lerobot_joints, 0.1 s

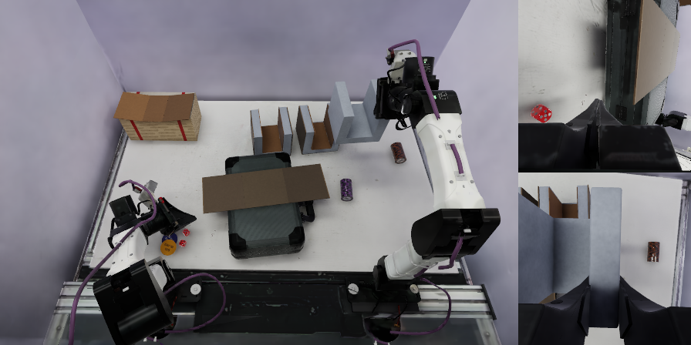R joints 0 88 99 -51 -2 -2, 404 -297 314, 77 4 -64, 6 -100 1, 26. L joints 28 53 15 -20 56 -15, 198 246 78, 65 -60 -48, 9 -57 82, 0. Camera -203 21 949, 54 2 -84, 0 -100 -2
{"right_j1.pos": 0.1, "right_j2.pos": 87.5, "right_j3.pos": 99.0, "right_j4.pos": -51.0, "right_j5.pos": -1.9, "right_j6.pos": -2.4, "right_grip.pos": 28, "left_j1.pos": 27.7, "left_j2.pos": 53.5, "left_j3.pos": 14.7, "left_j4.pos": -19.7, "left_j5.pos": 56.1, "left_j6.pos": -15.4, "left_grip.pos": 0}

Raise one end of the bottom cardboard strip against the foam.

{"right_j1.pos": 14.4, "right_j2.pos": 82.7, "right_j3.pos": 92.4, "right_j4.pos": -52.8, "right_j5.pos": 11.4, "right_j6.pos": 10.6, "right_grip.pos": 16, "left_j1.pos": 27.7, "left_j2.pos": 53.5, "left_j3.pos": 14.7, "left_j4.pos": -19.7, "left_j5.pos": 56.1, "left_j6.pos": -15.4, "left_grip.pos": 0}
